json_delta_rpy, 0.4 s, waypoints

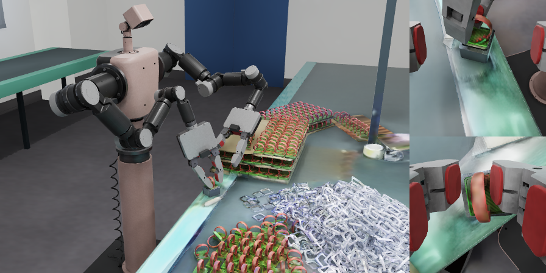R 397 -43 55, 33 8 -94, -67 -68 -29, 37. L 406 45 129, -22 -73 -64, -95 31 -3, 106. Camera 949 -1678 898, -32 88 -34, 94 34 0

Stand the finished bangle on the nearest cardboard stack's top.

{"right": {"position": {"x": -6.0, "y": -23.4, "z": 51.0}, "rotation": {"roll": 2.3, "pitch": 3.2, "yaw": 0.9}, "grip": 0.43}, "left": {"rotation": {"roll": 0.0, "pitch": 0.1, "yaw": 0.0}}}
